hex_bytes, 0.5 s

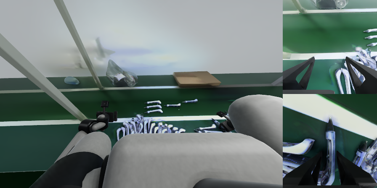R 684 680 271, 8 98 19, 93 -14 34, 40. L -238 536 314, -2 71 70, 100 1 2, 89. Base. Camera 701, 0 71 70, 100 1 0

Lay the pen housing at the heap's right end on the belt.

7FA7F583E810810813AE2800800800800800800029800800800
